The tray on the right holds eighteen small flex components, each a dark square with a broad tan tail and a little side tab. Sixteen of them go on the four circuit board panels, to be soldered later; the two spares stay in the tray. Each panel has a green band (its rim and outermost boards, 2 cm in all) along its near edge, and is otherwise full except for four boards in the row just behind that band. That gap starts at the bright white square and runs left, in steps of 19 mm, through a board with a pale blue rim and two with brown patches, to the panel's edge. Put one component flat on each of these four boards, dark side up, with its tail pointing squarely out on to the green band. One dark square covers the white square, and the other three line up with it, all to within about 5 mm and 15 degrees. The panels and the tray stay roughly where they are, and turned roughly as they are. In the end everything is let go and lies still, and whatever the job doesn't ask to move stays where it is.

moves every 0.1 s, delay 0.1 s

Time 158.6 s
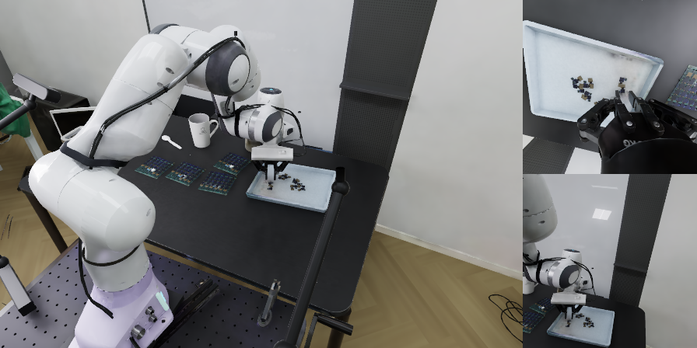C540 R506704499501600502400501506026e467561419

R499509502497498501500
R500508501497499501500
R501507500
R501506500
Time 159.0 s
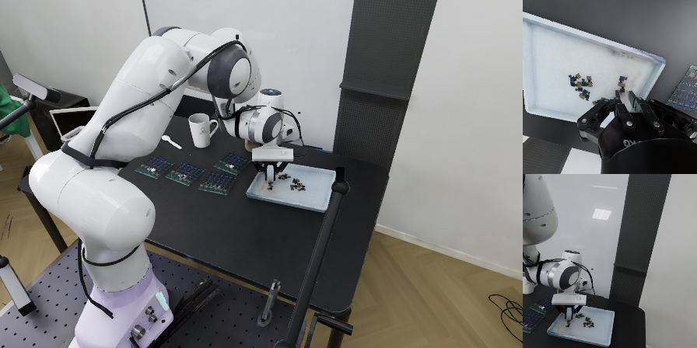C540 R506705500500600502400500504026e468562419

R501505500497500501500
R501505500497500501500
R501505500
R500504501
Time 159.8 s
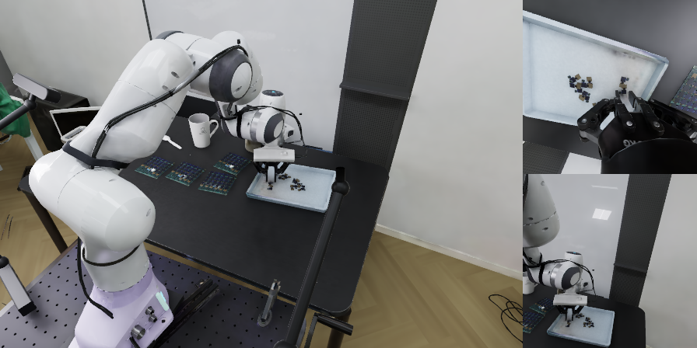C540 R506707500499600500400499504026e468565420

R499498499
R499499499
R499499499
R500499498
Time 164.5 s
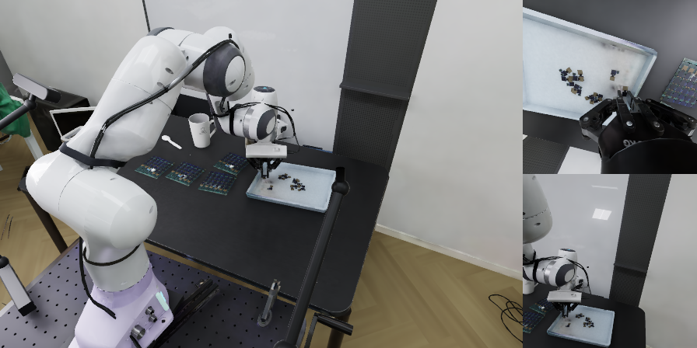C540 R498705504500600501400500506017e463562422

R418482499498515500490
R416483499498516500490
R419482499499517499490
R422482499499517499490
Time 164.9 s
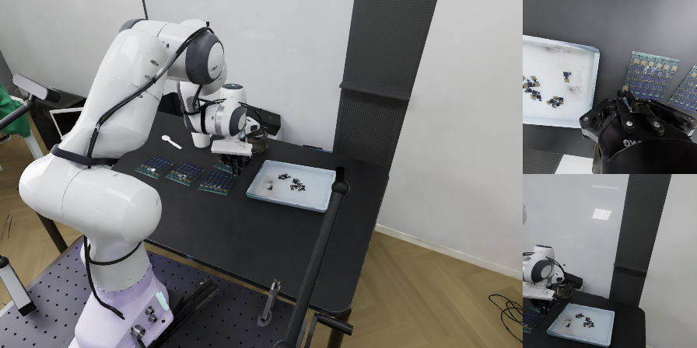C540 R471704508499600500402499518017e451559425

R425483499499517499490
R426485501499517499490
R426488502499517498490
R430493503499516498490
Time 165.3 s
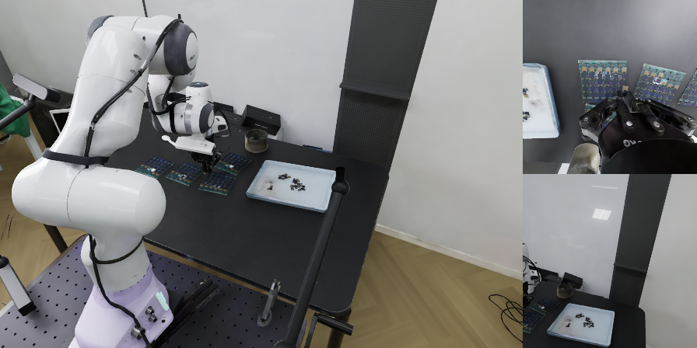C540 R443704511498600500405498532017e438557428

R434498504499515498490
R451502504500513499490
R466507506500511499490
R487507506500508499490
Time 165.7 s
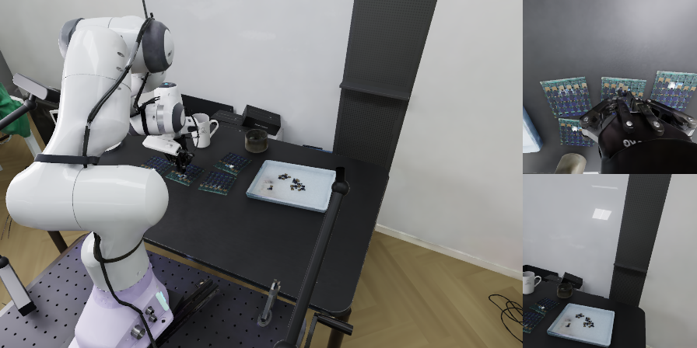C540 R419705512499600500410499543017e426558430

R500506507500506499490
R508503506500505499490
R510500506499504499490
R509497505499503500490
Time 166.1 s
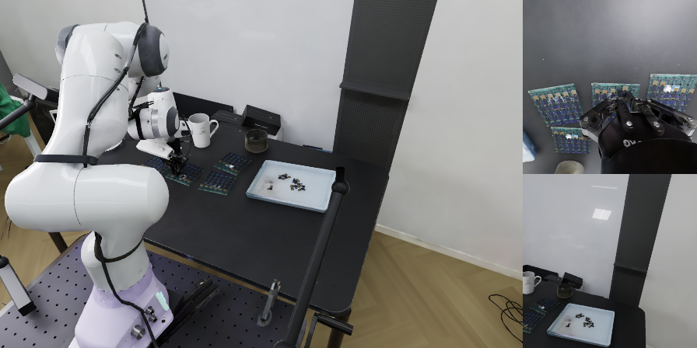C540 R415709512500600500412500547017e423561431

R507496505
R507495503
R507494503
R507494502
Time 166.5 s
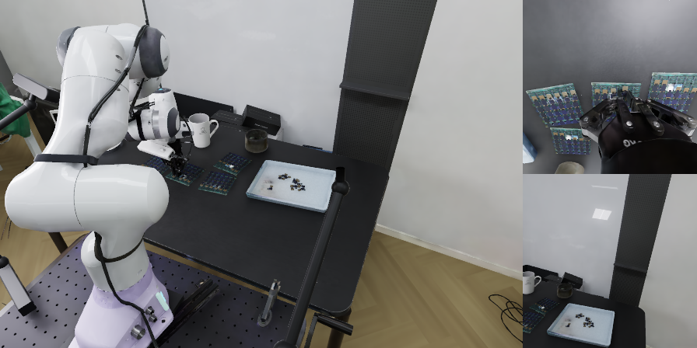C540 R416710513500600500412500547016e423562432

R507493503
R506494501
R505495500
R503496497
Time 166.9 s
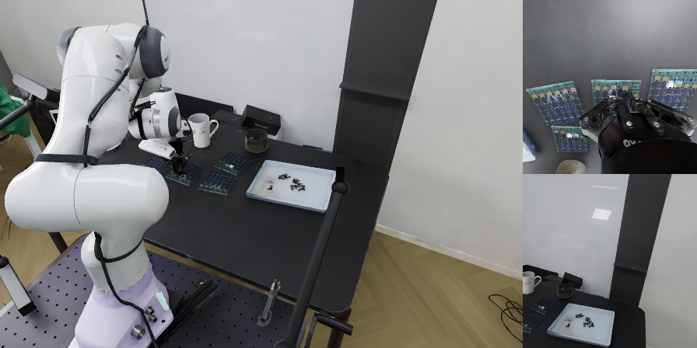C540 R417709514500600501412499548016e423562432

R501496497
R499497497
R498497497
R498497498
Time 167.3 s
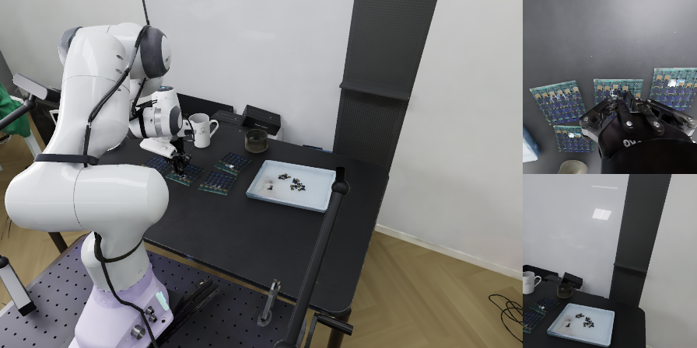C540 R418709514500600500413500549016e423562432

R498497498
R498498498
R499499498
R499500498
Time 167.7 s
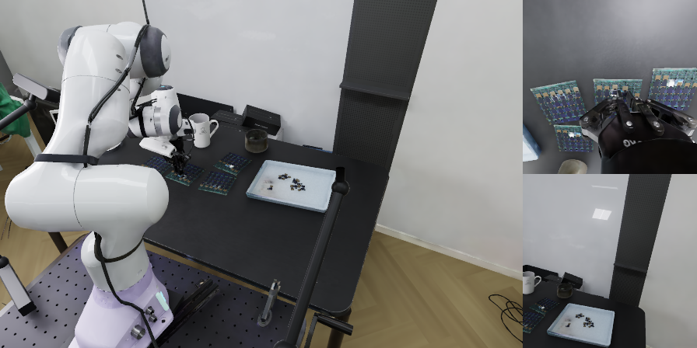C540 R418708514500600499413500549016e423561431

R500500498
R500500498
hold
hold
hold
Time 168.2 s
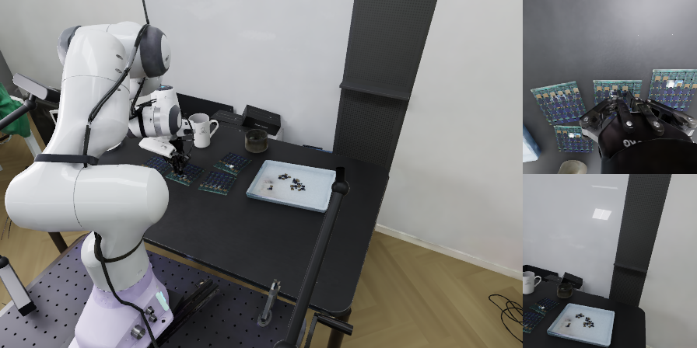C540 R417708514500600499413500549016e423561431

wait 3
R501503501e500502501
R503506503e500505503
R504508504e501507504
R504508504e501507504
R503508504
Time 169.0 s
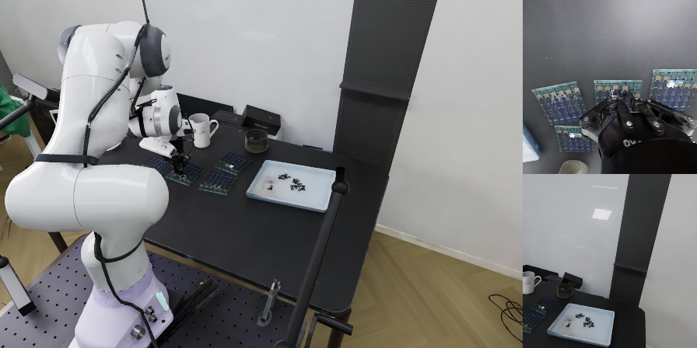C540 R418708513500600499413500549016e424561431

R502508504
R501508504
R501507504
R501506505
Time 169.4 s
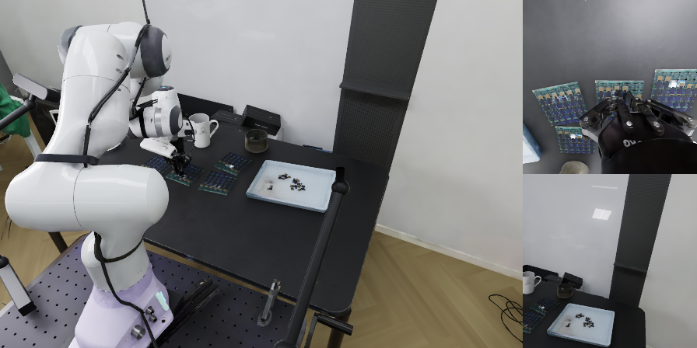C540 R418709513500600499413500549016e424561431

R501504506
R501502506
R501501504
R501500502
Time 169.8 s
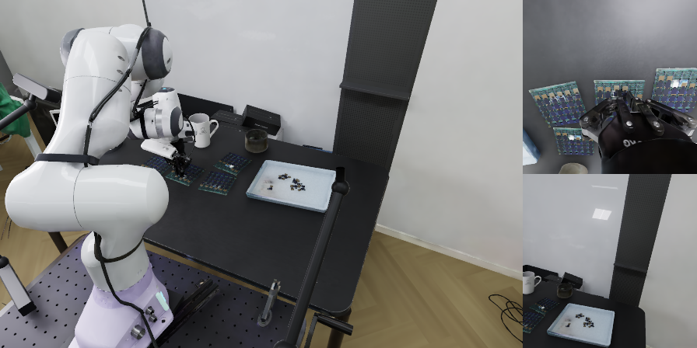C540 R418710514499600499413500549016e424563432

R500499501
hold
hold
hold
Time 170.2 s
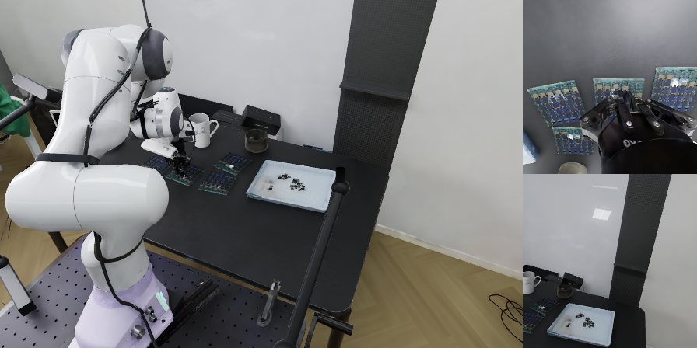C540 R418710515499600499413500549016e424563432

hold
R500500499500500499518
R500500499500500499518
R500500499500500499518
R500500499500500499510
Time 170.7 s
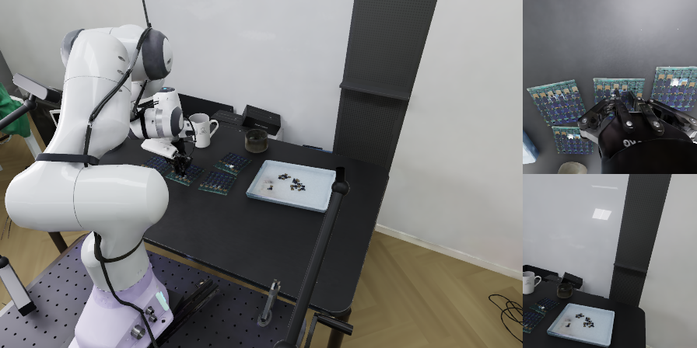C540 R419710515499600499413500549029e424563432

hold
hold
hold
hold
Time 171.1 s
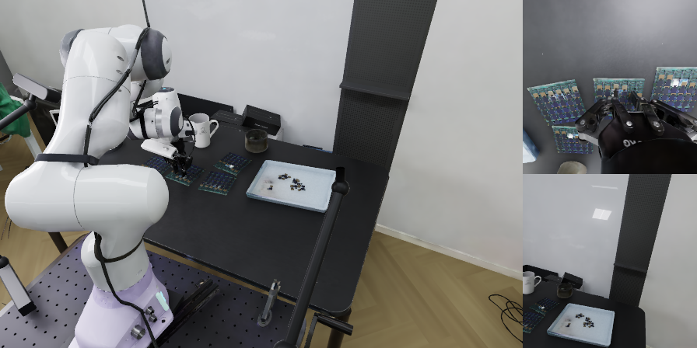C540 R418710515500600499413500548034e423563432

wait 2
R500497499
R500493499
R500487499
R500480499
R508473497500504500500
R515470493500507500500
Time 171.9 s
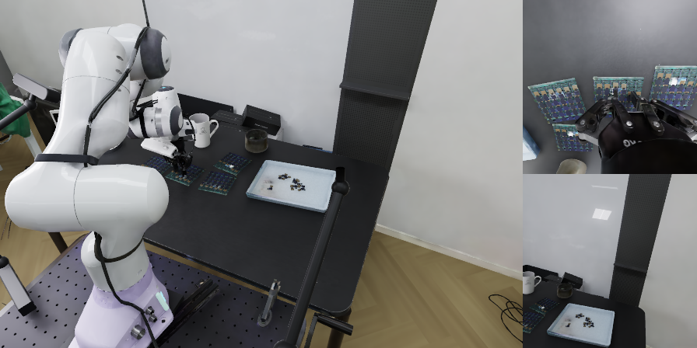C540 R419708516500600500413500549034e423562432

R535472486499516500500
R550476480498523501500
R569482475498530501500
R581487473498535502500
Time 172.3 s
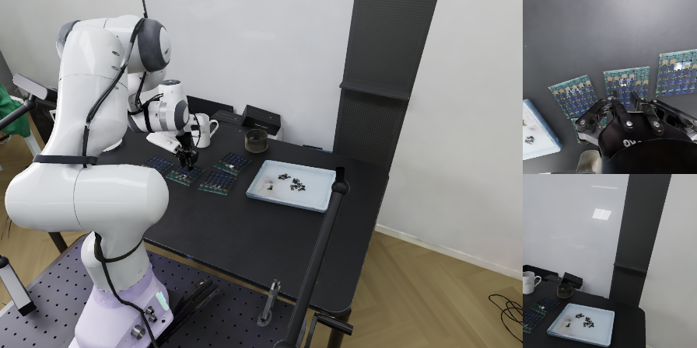C540 R429703514501600501422500562034e426557429

R586491472499538502500
R586493473500539502500
R584493474500540502500
R582493475500540502500
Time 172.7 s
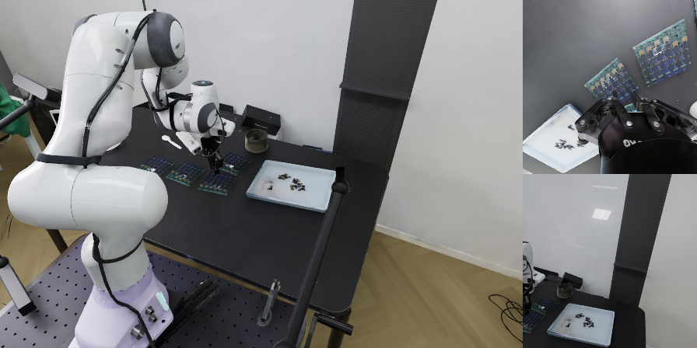C540 R457702507501600500451501587034e434554427

R581495477500540502500
R581498477500540502500
R576503479500539502500
R573509482500537502500
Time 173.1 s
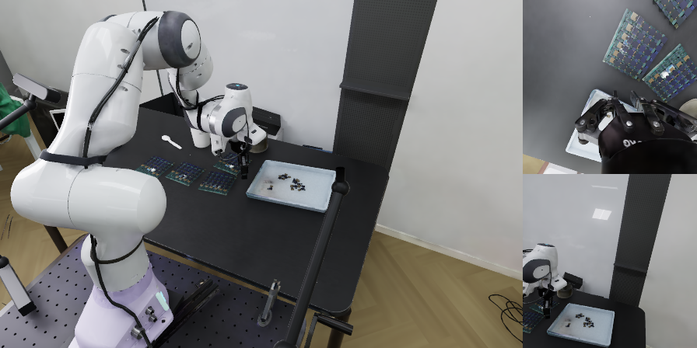C540 R485701498502600500490500600034e443554426

R557514489499529503500
R543517494499523503500
R523517499499515503500
R509515503499509503500
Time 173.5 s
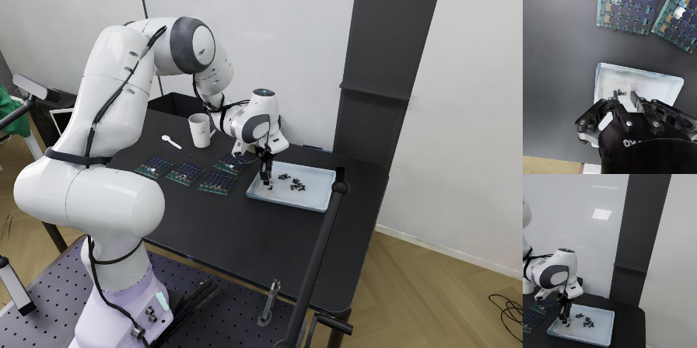C540 R504703492503600501520499598034e450557425

R499511505499504504500
R497508505499502503500
R496506505499501503500
R496505504499501503500
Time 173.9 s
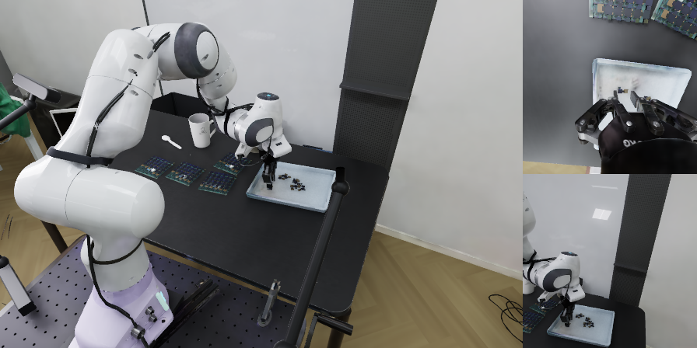C540 R506705492503600501525499597034e451560426

R496505504499501503500
R496504503499501504500
R496504503499501504500
R496504503499501504500
R495503503499501503500
R496503503499500503500
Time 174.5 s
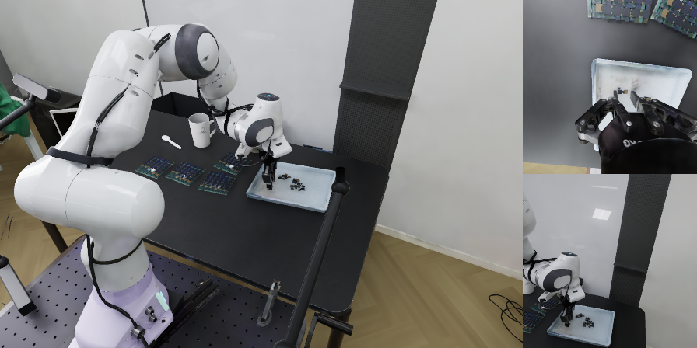C540 R506706493502600500525499597034e451561427

R497502502
R498501501
hold
hold
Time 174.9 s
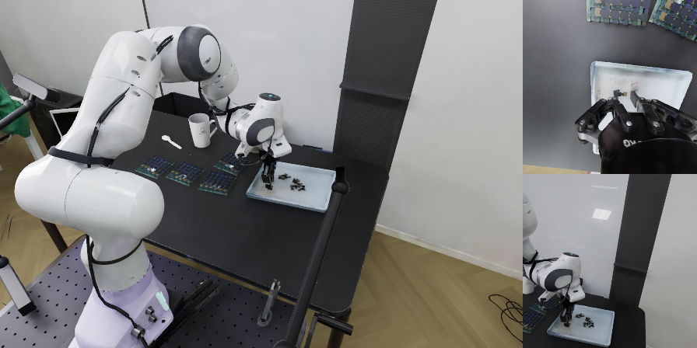C540 R505707493500600500526500597034e452562427

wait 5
R502504499e501502501
R504511498e504508503
R505515498e505512504
R505514499e505511503
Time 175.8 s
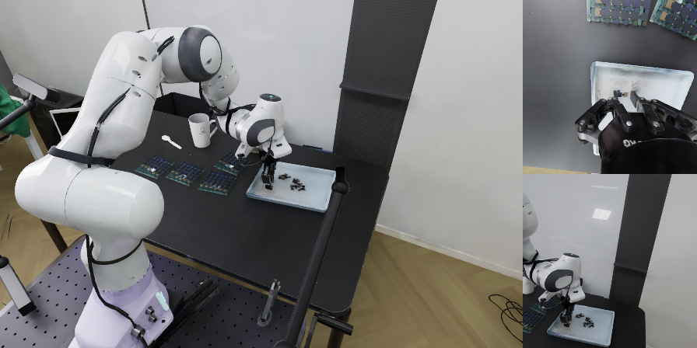C540 R505708493499600499526501597034e452562427

R505510501
R504505503
R503502504
R503501504
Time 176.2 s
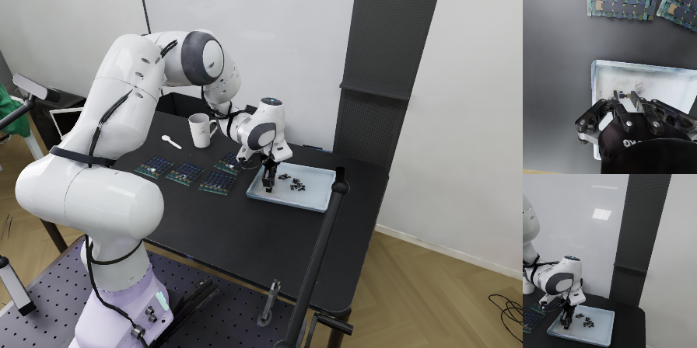C540 R505710492499600499526502597034e453564428

R503501503
R503502502
R502502501
hold
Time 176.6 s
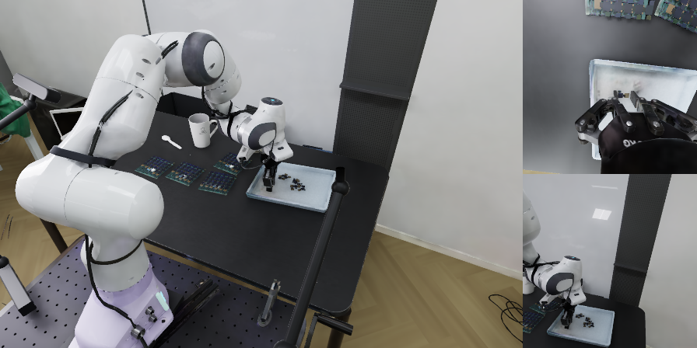C540 R506710493499600499525501597034e453564428

hold
R501501500500500499465
R500500500500500500465
R500500499500500500468
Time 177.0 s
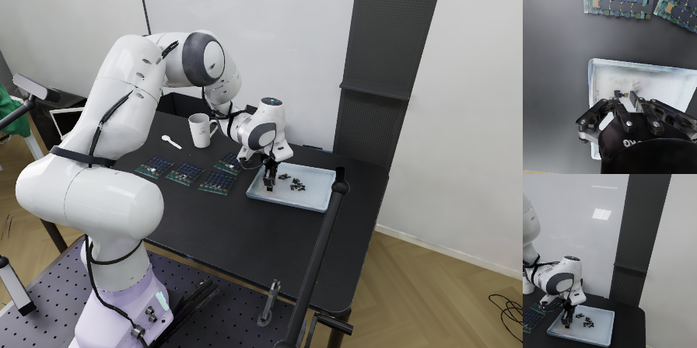C540 R506710493500600500525500597027e454564428

R499498496500500500476
R499498496500500500476
R499498496500500500476
R499498496
R499498496
R499498496
R499498496
R499498496
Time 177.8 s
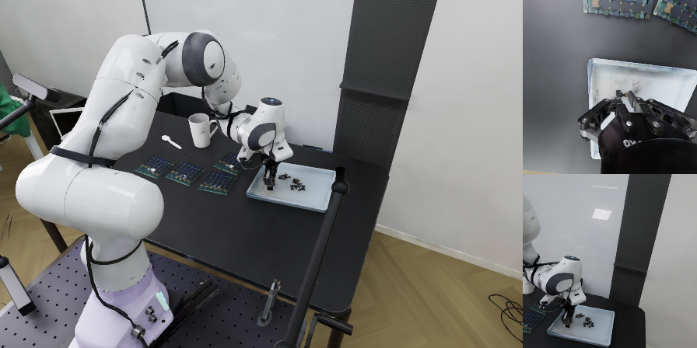C540 R506710493500600500525499597023e454564428

R499498496
R499499496
R499499497
R499499498
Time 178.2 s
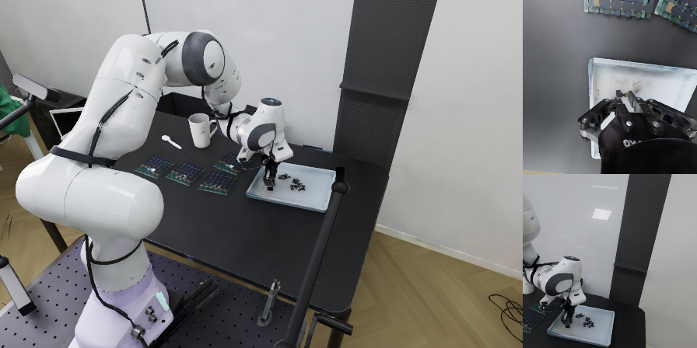C540 R506710493500600501525499597023e454564427

R499499499
R498498500
R498498500
R499498501
R499499501
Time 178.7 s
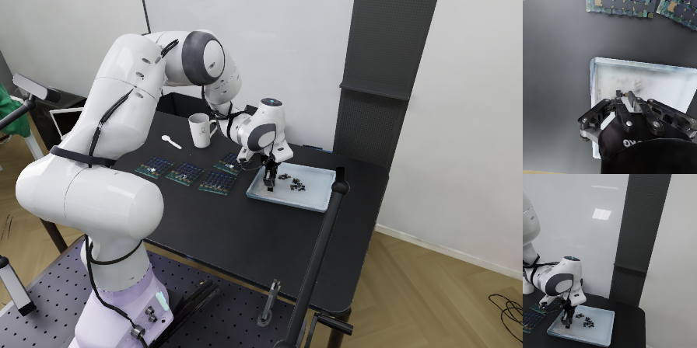C540 R506710492500600500525500597023e454564427

R499499502
R499499502
R499499502
R499495502
R499492502
R499485501
R498480500
R492476500499494500490
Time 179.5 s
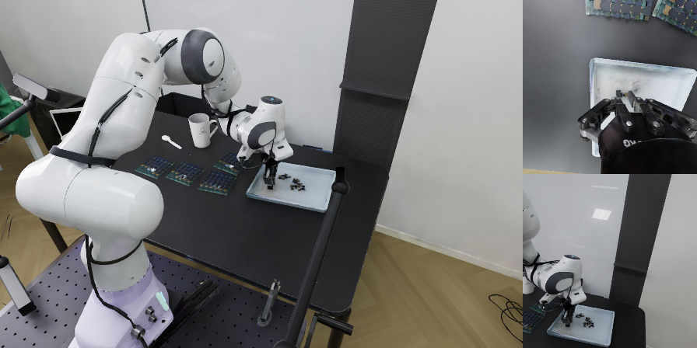C540 R506708493500600501525499597023e453562427

R487474499498489500490
R471478502498475500490
R458482504498464499490
R442489507499451499490
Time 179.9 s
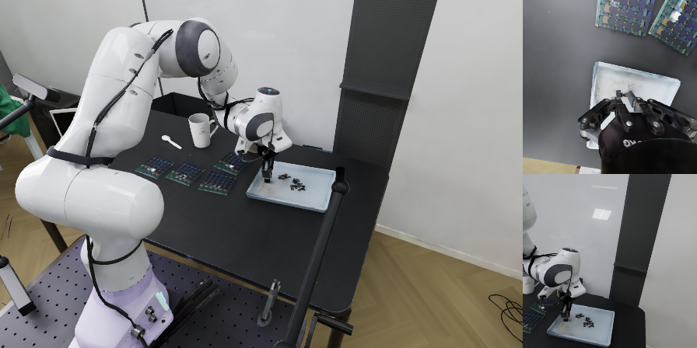C540 R502701495499600501510499599023e451557425

R432494509499443499490
R429498510500438499490
R429499512501435498490
R431500513502434498490
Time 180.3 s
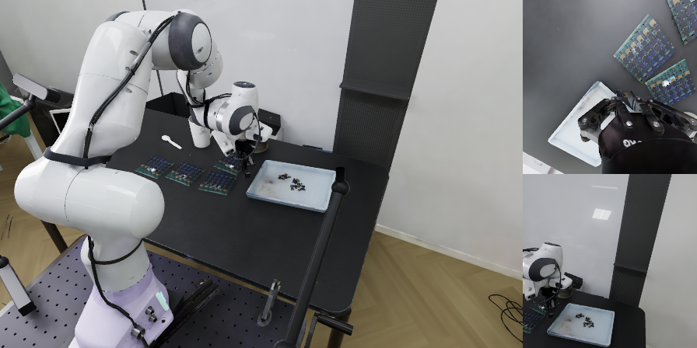C540 R480699499498600499454500589023e447553424

R432500514502434498490
R433500516503434498490
R433500517503434499490
R433501517503434499490
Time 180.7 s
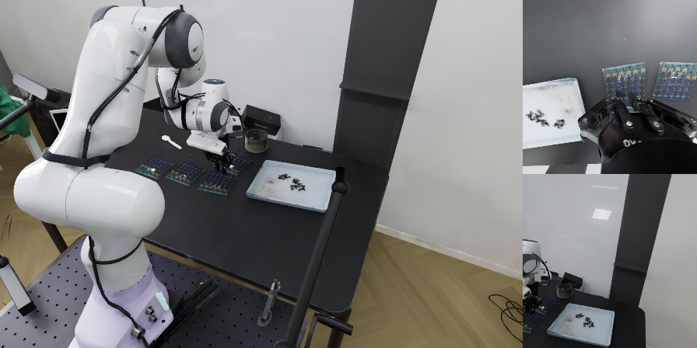C540 R457699503498600498407499538023e443551424

R433502518502434499490
R433505518502434499490
R432509519501434499490
R436515520501438499490
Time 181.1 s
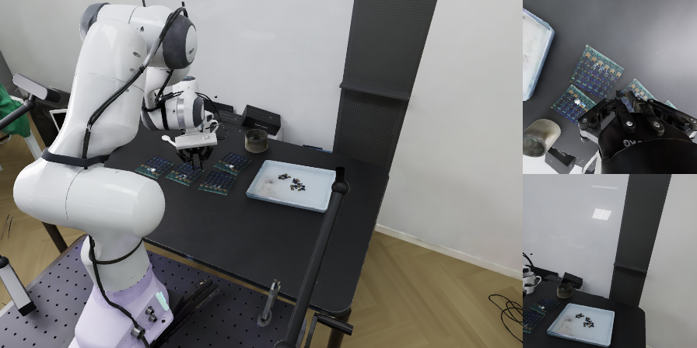C540 R435698508499600499405499469023e440552425

R439522522501441499490
R453526521500453499490
R464529519500463499490
R480526517500477499490
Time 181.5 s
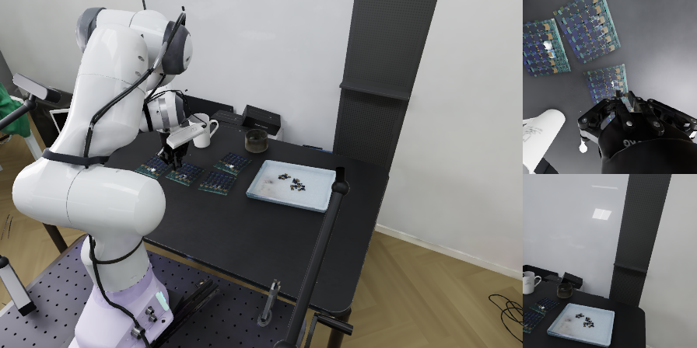C540 R416700511499600500438499422023e436555428

R491523514500487499490
R498519512500494499490
R501516510
R501514509
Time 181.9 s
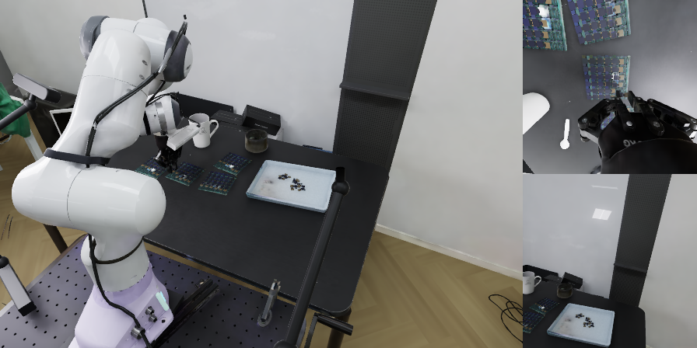C540 R412704513500600499450499413023e435560430

R501513508
R501512508
R501511508
R501510508
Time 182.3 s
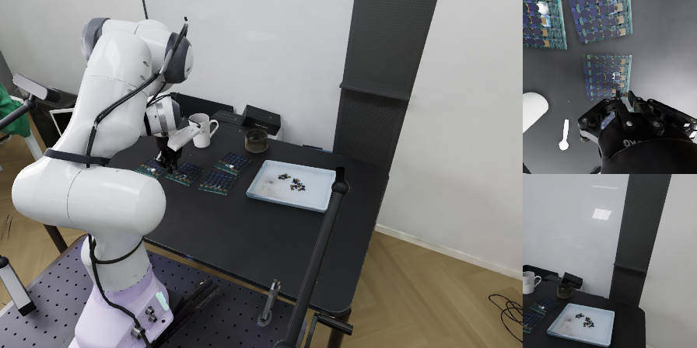C540 R412705513499600499451499413023e436561431

R501510507
R501510507
R500510506
R500507505
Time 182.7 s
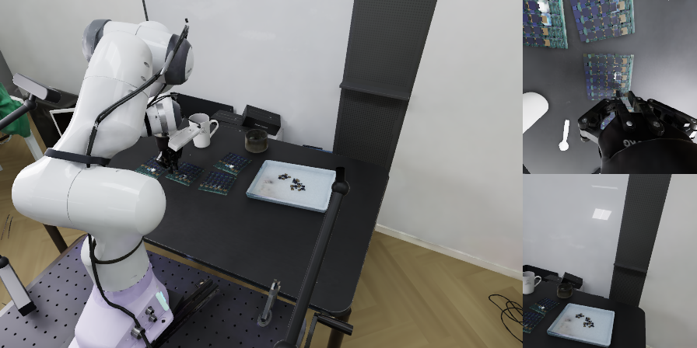C540 R412706514500600499451499413023e436562431

R500504503
R501501502
hold
R501498499
